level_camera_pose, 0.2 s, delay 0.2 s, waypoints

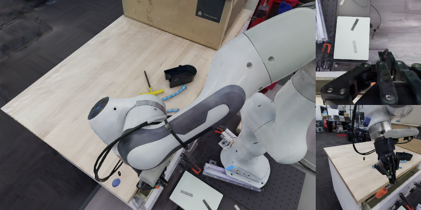R 15 667 158, 45 85 -28, -54 1 -84, 10. Camera 841, 0 82 57, 100 0 0
R504667289545585472446501416010

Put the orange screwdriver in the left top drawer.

R502672290545585472446501416001
